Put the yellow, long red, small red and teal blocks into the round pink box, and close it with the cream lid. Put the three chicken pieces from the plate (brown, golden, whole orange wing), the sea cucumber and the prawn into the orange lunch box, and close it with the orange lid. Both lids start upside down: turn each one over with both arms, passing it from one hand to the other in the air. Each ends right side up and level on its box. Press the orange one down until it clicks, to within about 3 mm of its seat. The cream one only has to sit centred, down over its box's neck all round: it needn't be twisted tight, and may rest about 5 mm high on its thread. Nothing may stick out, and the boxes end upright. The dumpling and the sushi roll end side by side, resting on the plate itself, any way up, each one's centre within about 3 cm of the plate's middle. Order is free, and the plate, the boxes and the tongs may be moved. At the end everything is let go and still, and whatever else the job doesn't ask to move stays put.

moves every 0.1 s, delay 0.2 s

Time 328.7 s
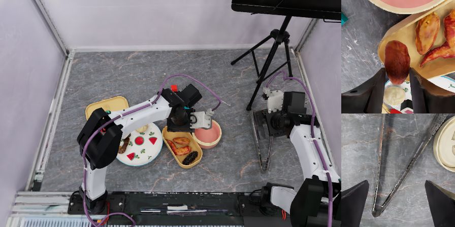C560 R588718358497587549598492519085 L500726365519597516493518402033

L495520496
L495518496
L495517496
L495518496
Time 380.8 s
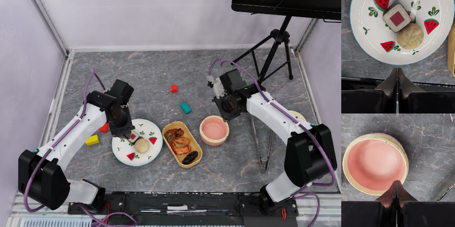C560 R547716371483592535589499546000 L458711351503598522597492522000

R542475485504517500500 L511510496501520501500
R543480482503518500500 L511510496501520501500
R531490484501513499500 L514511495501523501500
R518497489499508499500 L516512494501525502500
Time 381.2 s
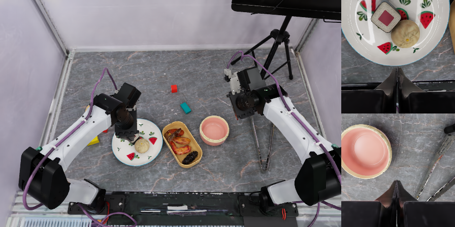C560 R558705368487589544594498533000 L461713349505597523600494503000

R507504494497504499500 L518513493501527502500
R504507496496502499500 L518513493502528502500
R503507496497502499500 L518513494502528501500
R502507497497501499500 L518512494502529501500
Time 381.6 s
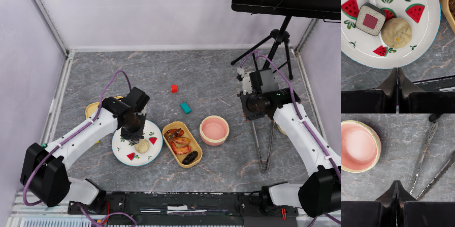C560 R564701366491588547597497525000 L466716347508597523598496480000

R502506497 L518513495502529501500
R502504499 L518513495502529501500
R501503500 L517519495502529501500
L515524495502529501500
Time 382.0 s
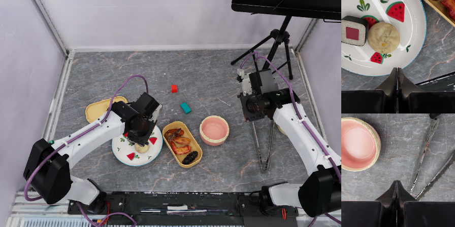C560 R564702365491589545597497524000 L472719345512597522589499455000

L510528497501522501500
L506527499501514500500
L504522501501508498500
L504518502501505498500
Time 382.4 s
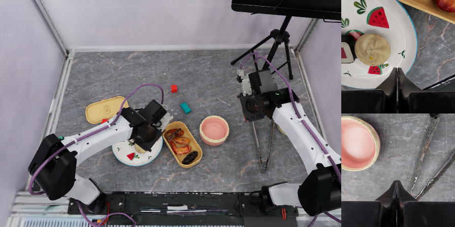C560 R564703365492589545597497524000 L475726343515597520576502435000

L505514501501503497500
L504513501500502498500
L503511500
L502510499
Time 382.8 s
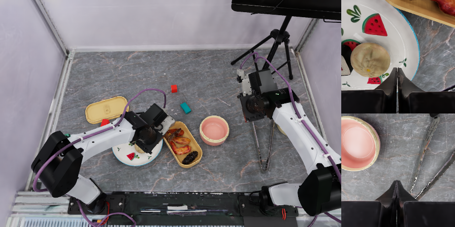C560 R564703365492589545597497524000 L475731344515597520574502433000

L502511498
L501512497
L501510498
L501507498
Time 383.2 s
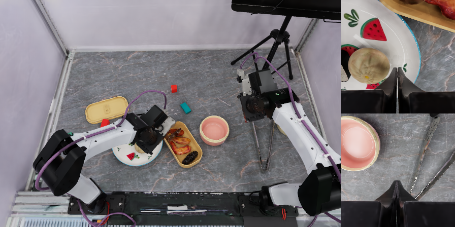C560 R564703365492589544597497524000 L476734344516597521574502433000

L501504498
L501503497
L500503497
L500503496
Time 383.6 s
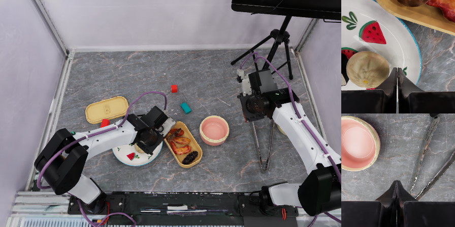C560 R564703365492589544597497524000 L476735345516596521574502433000

L500502497
L500501498
hold
hold
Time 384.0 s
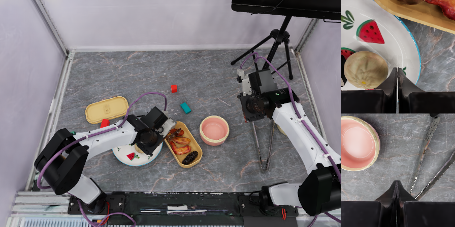C560 R564703365492589544597497524000 L476736344517597520573501432000

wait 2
L497500502
L495500504
L495500504
L495500505
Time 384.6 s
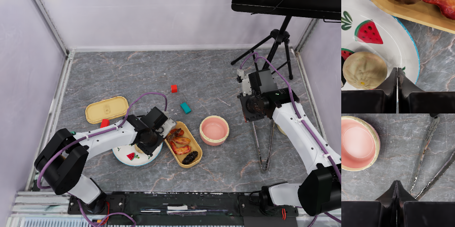C560 R564703365492589544597497524000 L476736344517597519573501431000

L494499506
L495499505
L496499504
L498499502
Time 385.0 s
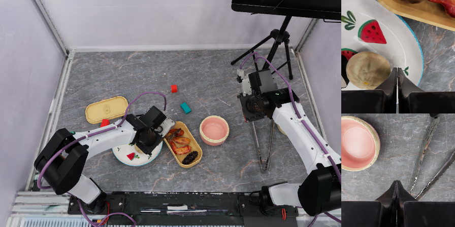C560 R564703365492589544597497524000 L475736344517597519572501431000

L499499502
L499499502
L499499502
L499499502
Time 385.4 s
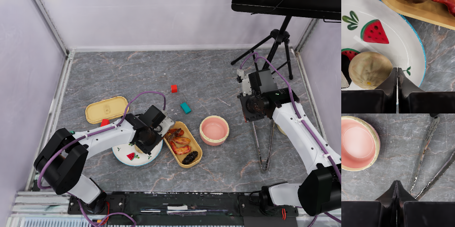C560 R564703365492589544597497524000 L474736345517597519572501431000

hold
hold
hold
hold
L499499502
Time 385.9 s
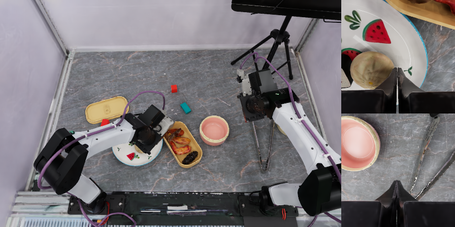C560 R564703365492589544597497524000 L474736345517597519573501431000

L497499504
L497499503
L498499502
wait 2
R513498492500504501500 L502486499
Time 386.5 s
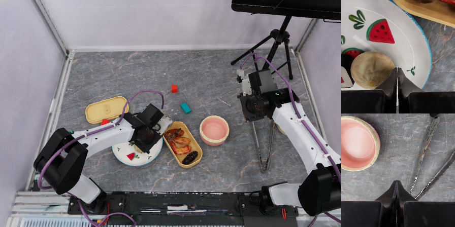C560 R564703365492589544597497524000 L473736346517597519573501432000

R525496484500507501500 L503472497
R527495482501508501500 L504469497
R530490477502508501500 L494463501501502499500
R530489474501507501500 L484465501499505499500
R535492469499508502500 L473466501497507500500
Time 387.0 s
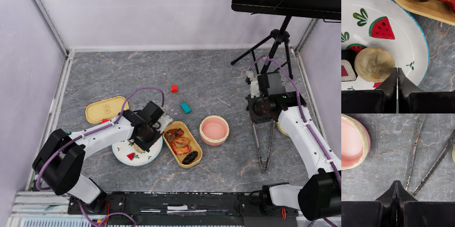C560 R571703362496589545599497515000 L473731346517597519573501431000

R528495474498506501500 L477473501498506500500
R524501474498505501500 L472482501497510500500
R521506474498504502500 L467490500497513500500
R525510472498506502500 L461493502496515499500
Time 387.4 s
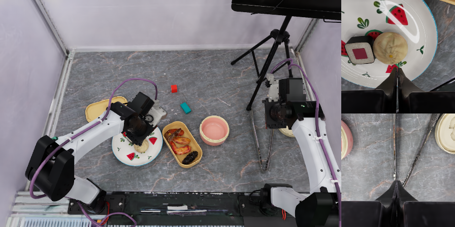C560 R582701356501588548600497503000 L467724348518597518571500429000

R520506478499504502500 L456494505498516497540
R507501487 L457495503498518496540
R497499494500496502500 L458497501499520495533
R494499496499496502500 L459498500500520494500
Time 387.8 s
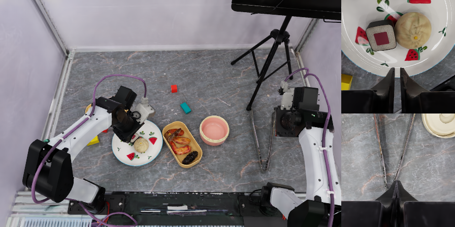C560 R591703349505588546600497494000 L454723351520597513565497424022

R495499495499497501500 L460499499501520493500
R496499495499497501500 L462499499502520492500
R496499496 L463499500503519491500
R497499497 L466499500505518491500
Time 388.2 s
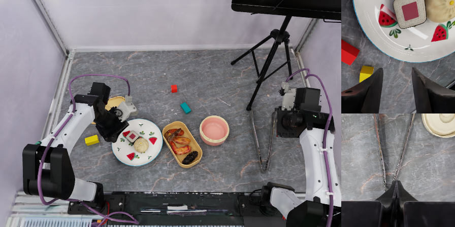C560 R590703349504588546600498495000 L439722355526596512555496417040

R498499498 L470500501505517491500
L480499502504515492500
L487500503504514492500
L491501503504512493500
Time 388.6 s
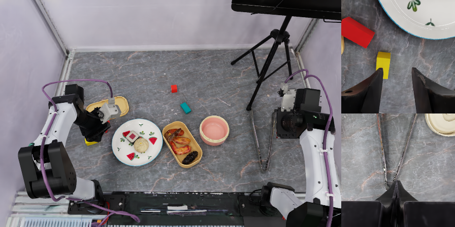C560 R590703348502589546600499497000 L424723356533593514545498411040

L493501503504510493500
L494501502503508493500
L496501502502507494500
L498500502502506494500
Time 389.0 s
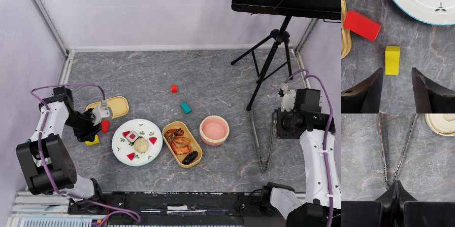C560 R590703348502589546600499497000 L420725357537592515538500407040

L499499502502505494500
L498499502502504494500
L498499502502504494500
L501498501501503495500
